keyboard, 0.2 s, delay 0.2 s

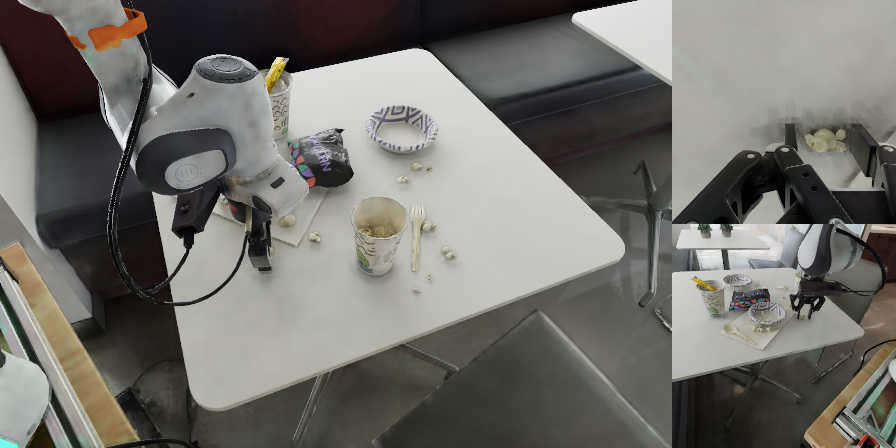R -117 621 472, 1 100 0, -10 0 100, 45. Camera 637, 0 75 66, 100 0 0

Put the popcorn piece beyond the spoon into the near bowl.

> a1 r1 x14
